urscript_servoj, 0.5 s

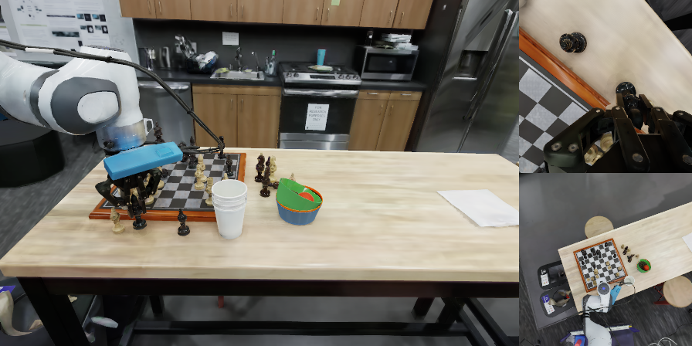R joints -8 -17 -4 -152 -1 137 -66, 393 -85 63, -2 1 -100, -81 59 2, 25. Camera -68 -456 467, 85 16 -49, 21 -98 3
servoj([-0.1412, -0.2889, -0.0782, -2.6613, -0.0117, 2.3834, -1.1542])
rq_move(182)

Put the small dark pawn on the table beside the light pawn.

servoj([-0.1443, -0.2756, -0.0769, -2.6985, -0.0097, 2.4506, -1.1313])
rq_move(254)
